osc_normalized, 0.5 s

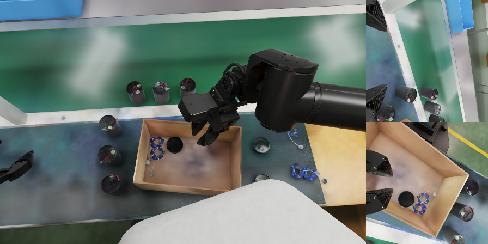R 367 -28 195, -15 35 -93, 93 38 0, 21. L 371 463 218, 75 -26 -60, -35 -94 -2, 92. Camera 148 28 861, 38 -2 -93, -7 -100 0

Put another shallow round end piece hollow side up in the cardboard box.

[0.005, -0.179, 0.004, -0.060, -0.021, 0.118, 0.57, 0.000, 0.000, 0.000, 0.000, 0.000, 0.000, -1.00]
